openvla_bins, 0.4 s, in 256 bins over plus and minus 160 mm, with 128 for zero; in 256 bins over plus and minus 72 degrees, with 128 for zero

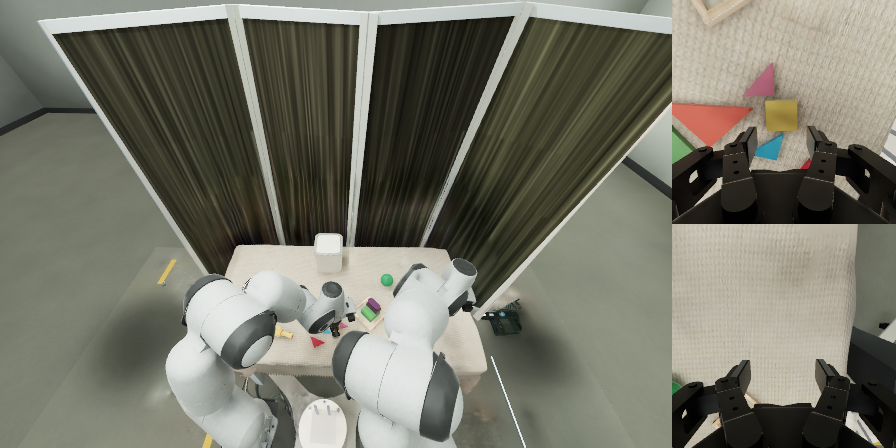R 378 353 983, -1 69 72, -5 72 -69, 61. L -12 449 1090, 0 70 72, 25 69 -68, 47. Camera 1147, 0 -69 -72

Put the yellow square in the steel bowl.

128 128 128 128 128 128 183 129 143 143 128 128 128 141
